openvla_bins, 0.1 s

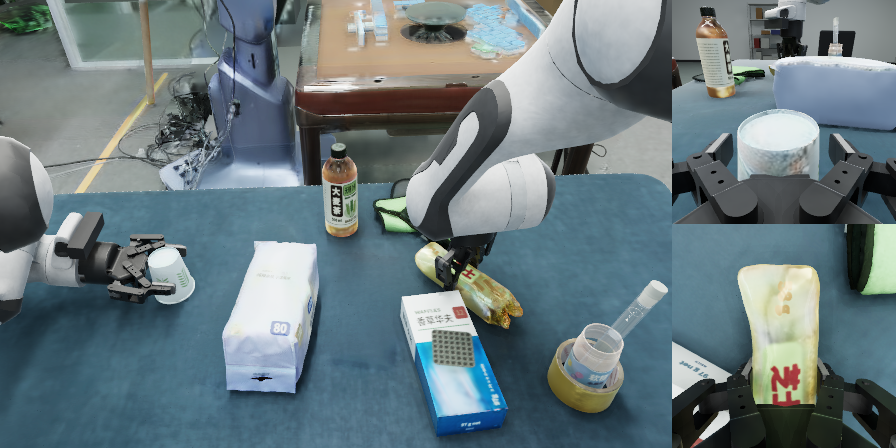R 220 95 867, 4 75 66, 76 -45 47, 48. L -281 80 874, 99 9 11, 3 65 -76, 85. Camera 676, -3 -76 -65

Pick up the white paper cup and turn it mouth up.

128 128 128 128 128 128 144 128 128 128 128 128 128 255
